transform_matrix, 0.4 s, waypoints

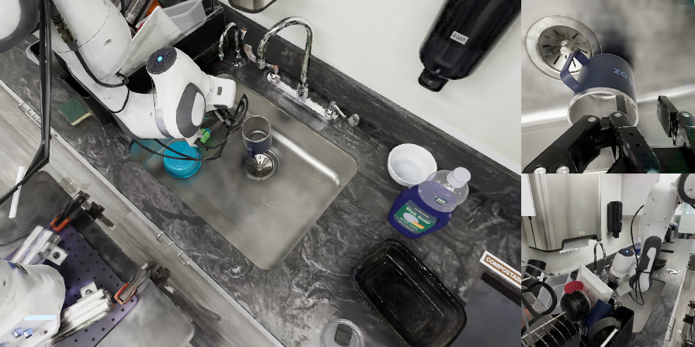R 632 28 -14, 39 -11 -91, 26 96 0, 35. Camera 242 -416 781, 35 30 -89, 65 -76 0
matrix: -0.880 0.264 0.394 0.632 0.242 0.965 -0.105 0.028 -0.408 0.003 -0.913 -0.014; gripper: 0.035

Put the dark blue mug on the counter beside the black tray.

matrix: -0.908 0.255 0.332 0.672 0.251 0.966 -0.055 0.019 -0.335 0.033 -0.942 -0.033; gripper: 0.036
